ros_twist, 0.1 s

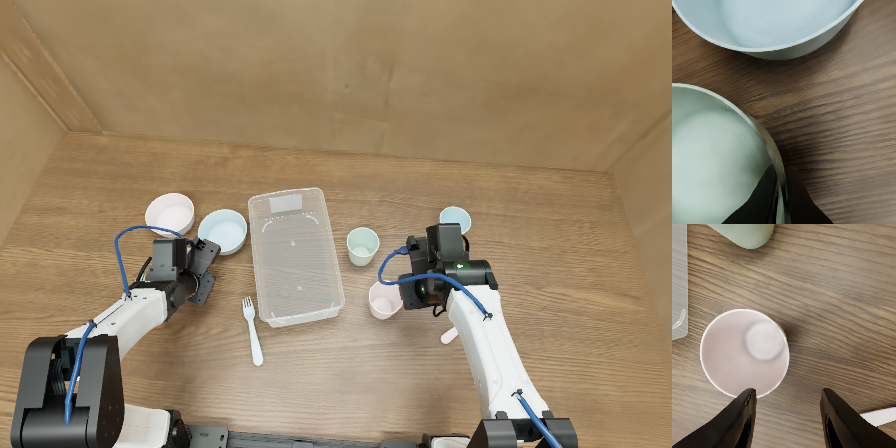R 308 -195 140, 23 15 -96, 30 -95 -8, 37. L 340 279 38, 49 4 -87, -29 -94 -20, 6. Camera 19 -40 924, 48 1 -88, 7 -100 2

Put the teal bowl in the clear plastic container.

right_twist: {linear: {x: 0.000, y: 0.000, z: 0.000}, angular: {x: 0.00, y: 0.00, z: 0.00}}
right_gripper: {position: 0.036}
left_twist: {linear: {x: 0.013, y: 0.006, z: 0.032}, angular: {x: 0.02, y: -0.06, z: 0.01}}
left_gripper: {position: 0.000}
